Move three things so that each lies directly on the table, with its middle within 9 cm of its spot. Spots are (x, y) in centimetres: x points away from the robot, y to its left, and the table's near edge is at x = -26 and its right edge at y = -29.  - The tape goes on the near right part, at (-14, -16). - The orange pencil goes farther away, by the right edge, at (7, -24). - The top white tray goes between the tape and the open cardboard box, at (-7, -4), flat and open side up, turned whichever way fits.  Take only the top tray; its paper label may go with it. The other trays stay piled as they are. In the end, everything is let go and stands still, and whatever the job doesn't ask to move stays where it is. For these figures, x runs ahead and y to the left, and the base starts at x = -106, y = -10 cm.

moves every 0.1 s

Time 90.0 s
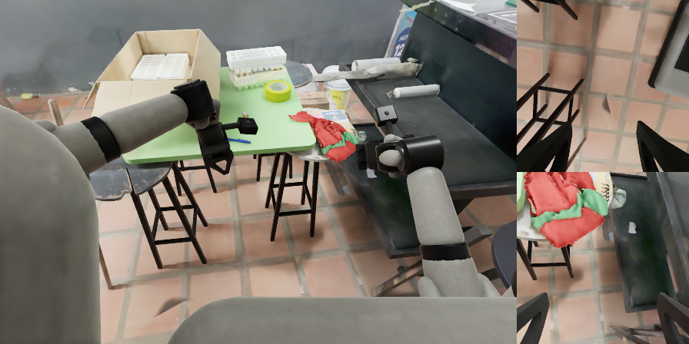C547 R581615381513564576598478501089e576602268 L478618369517598505528500404053e432548292

B518509491
B518508492
B518508492
B517508491
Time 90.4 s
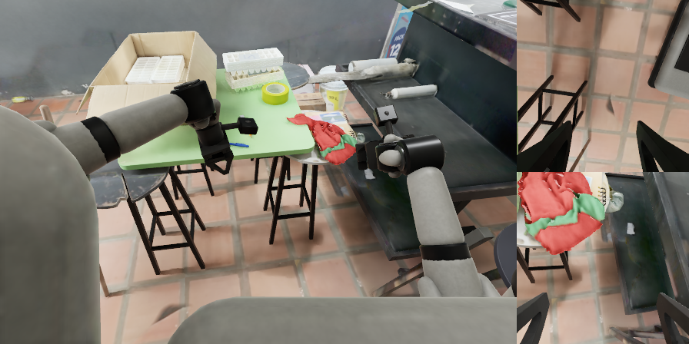C547 R581615381513564576598478501089e576602268 L478618369517598505528500404053e432548292

B517508491
B517508491
B518508491
B518508491
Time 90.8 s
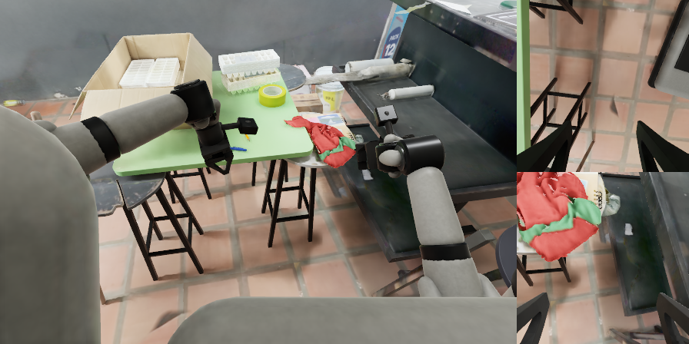C547 R581615381513564576598478501089e576602268 L478618369517598505528500404053e432548292

B518508491
B518508491
B518508491
B518508491
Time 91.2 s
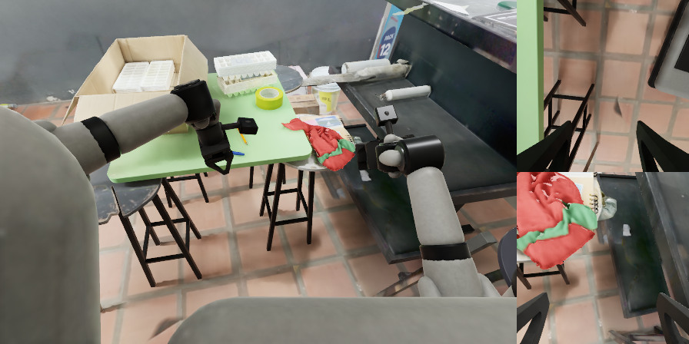C547 R581615381513564576598478501089e576602268 L478618369517598505528500404054e432548292

B518508491
B517508491
B517508491
B517508491
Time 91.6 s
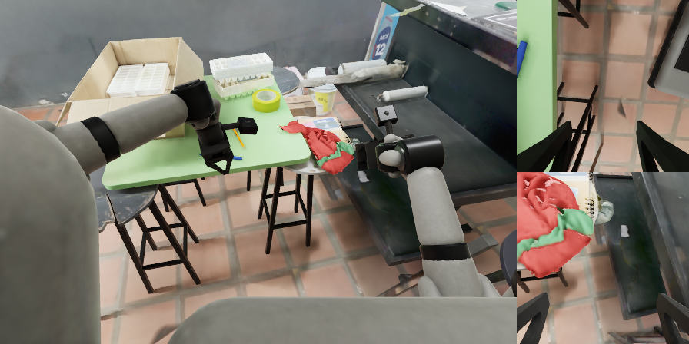C547 R581615381513564576598478501089e576602268 L478618369517598505528500404054e432548292

B517509491
B518509491
B518509491
B518508491
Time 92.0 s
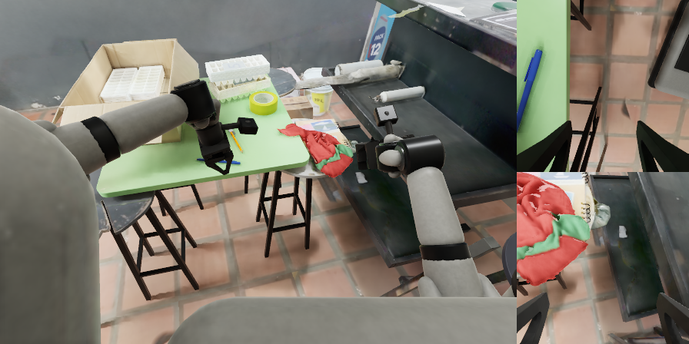C547 R581615381513564576598478501089e576602268 L478618369517598505528500404054e432548292

B518508491
B518508491
B518508491
B517508491
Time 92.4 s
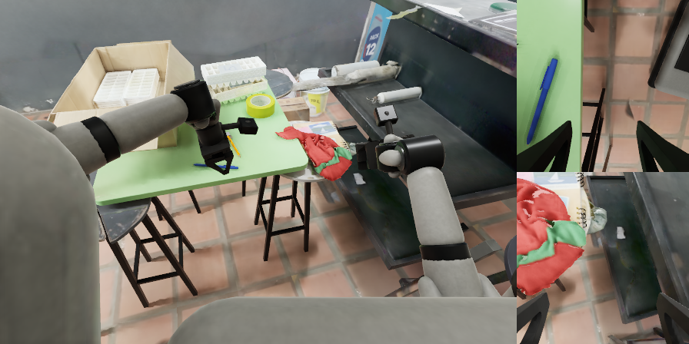C547 R581615381513564576598478501089e576602268 L478618369517598505528500404054e432548292

B517508491
B517508491
B517508491
B518508491
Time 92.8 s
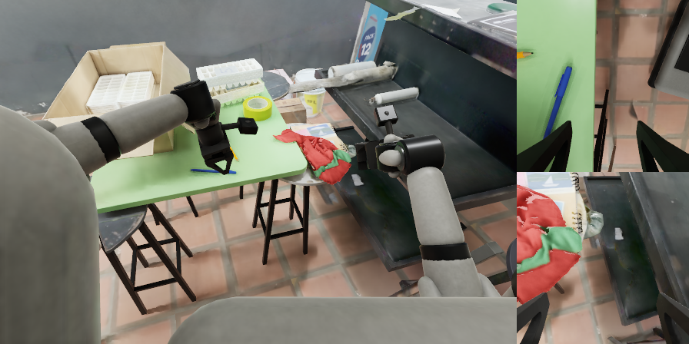C547 R581615381513564576598478501089e576602268 L478618369517598505528500404054e432548292

B518508491
B518508491
B518509491
B517509491
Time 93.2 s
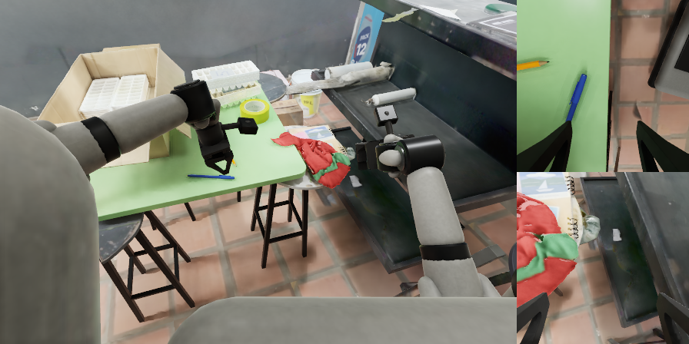C547 R581615381513564576598478501089e576602268 L478618369517598505528500404054e432548292

B517509491
B517508491
B518508491
B518508491
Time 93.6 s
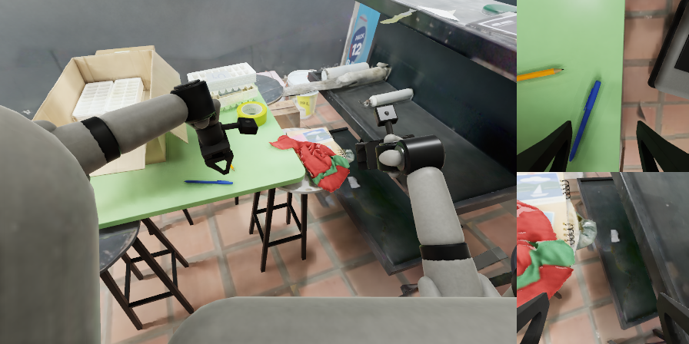C547 R581615381513564576598478501089e576602268 L478618369517598505528500404054e432548292

B518508492
B518508492
B517508491
B517508491
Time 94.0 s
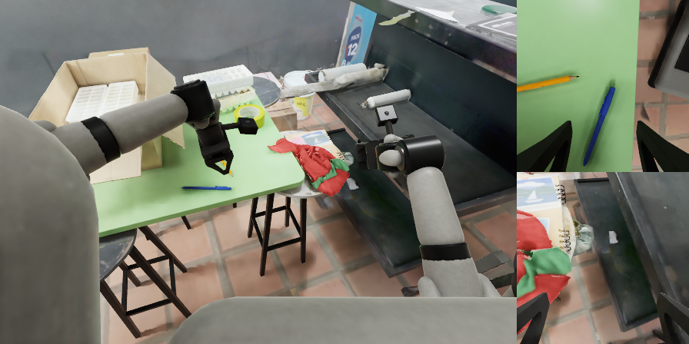C547 R581615381513564576598478501089e576602268 L478618369517598505528500404054e432548292

B517508491
B517508491
B518509491
B518509491
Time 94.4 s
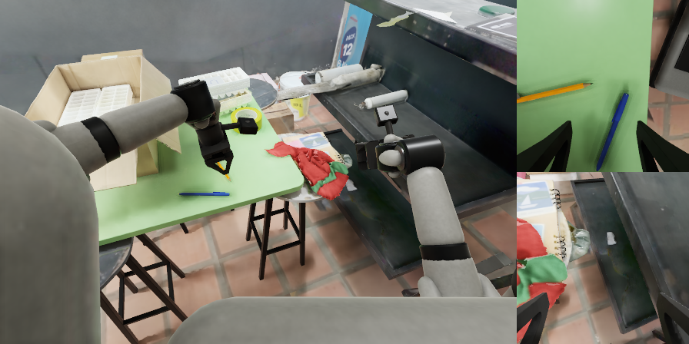C547 R581615381513564576598478501089e576602268 L478618369517598505528500404054e432548292

B518509491
B518508491
B517508491
B517508491
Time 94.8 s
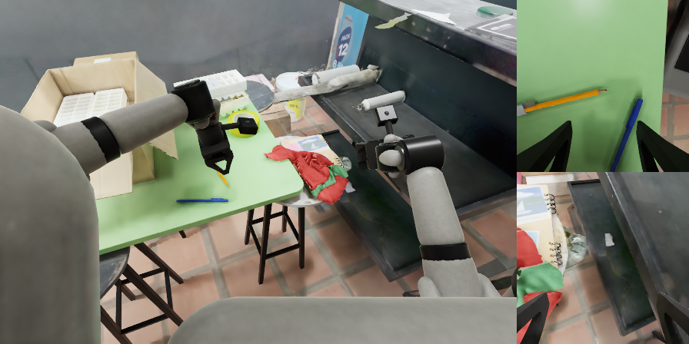C547 R581615381513564576598478501089e576602268 L478618369517598505528500404054e432548292

B517508491
B517508491
B517508491
B518508491
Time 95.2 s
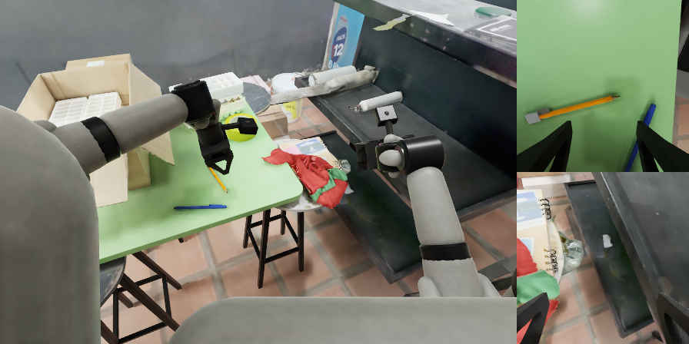C547 R581615381513564576598478501089e576602268 L478618369517598505528500404054e432548292

B518509491
B518509491
B517509491
B517508491
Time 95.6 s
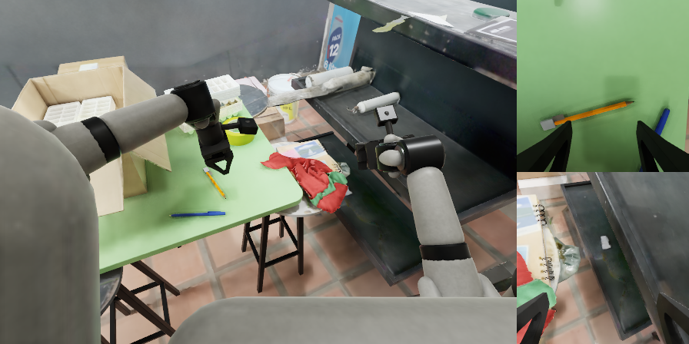C547 R581615381513564576598478501089e576602268 L478618369517598505528500404054e432548292

B517508491
B517508491
B518508491
B518508491
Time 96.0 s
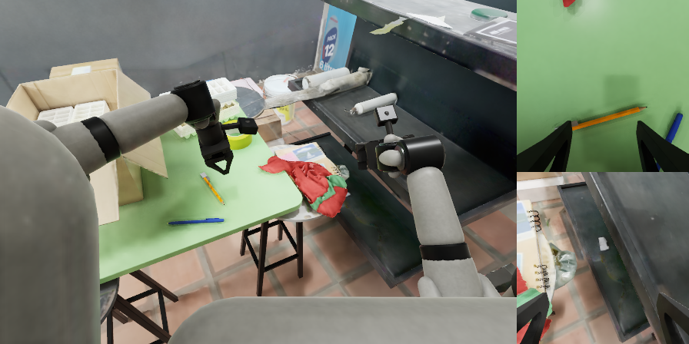C547 R581615381513564576598478501089e576602268 L478618369517598505528500404054e432548292

B518508491
B517508491
B517508491
B517508491
